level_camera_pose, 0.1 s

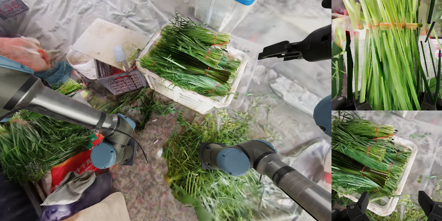R 372 313 286, 0 86 50, 100 2 -5, 87. L -832 739 304, 1 100 0, 69 0 -72, 72. Camera 942, -1 96 28, 100 2 0
R593578322500586550600502495087 L292685326501600500569500428072

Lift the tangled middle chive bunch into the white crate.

L299672329501600500567500426031
